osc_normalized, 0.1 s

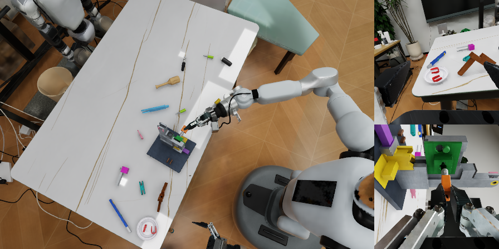R 582 -69 112, 60 80 1, -2 0 100, 12. L 399 313 139, 100 9 -3, 8 -97 -24, 102. Camera 450 205 1100, 13 -28 -95, -91 -41 0

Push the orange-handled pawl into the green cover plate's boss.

[-0.001, 0.006, -0.004, 0.000, 0.000, 0.000, 1.00, 0.000, 0.000, 0.000, 0.000, 0.000, 0.000, -1.00]
